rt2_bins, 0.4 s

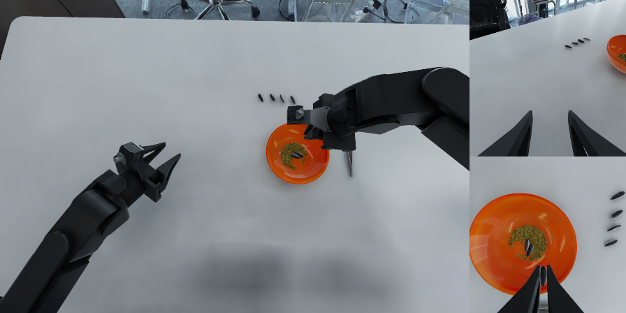R 496 -139 97, 2 28 -96, 100 -2 2, 7. L 453 165 100, 72 -51 -47, -58 -81 0, 39. Camera 349 22 552, 21 1 -98, 1 -100 0

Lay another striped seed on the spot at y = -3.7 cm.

0 186 117 125 126 131 35 240 128 128 128 128 128 128 153
